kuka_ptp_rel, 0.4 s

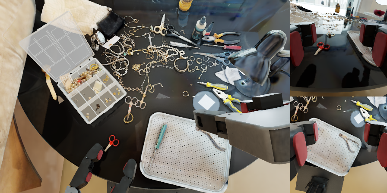R joints 58 90 -12 -96 -50 -74 -103, 363 -127 246, 30 6 -95, 17 -98 -1, 106. L joints -26 -53 148 -114 142 57 -128, 261 170 75, 88 -43 -18, -42 -90 11, 106. Camera 253 93 753, 30 -3 -95, -2 -100 3

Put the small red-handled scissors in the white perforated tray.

L: PTP_REL {A1 -1.87, A2 -3.67, A3 0.42, A4 1.51, A5 -0.44, A6 -2.06, A7 1.05}
L: GRIP(105.8)
